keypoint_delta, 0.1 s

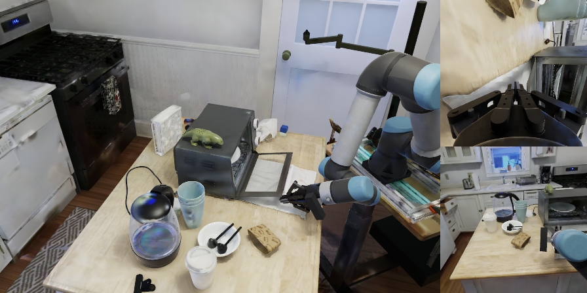R 231 895 921, -72 56 42, -49 -83 27, 1. Camera 951, 0 58 81, 100 0 0

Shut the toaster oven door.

R482453506494492503499499501
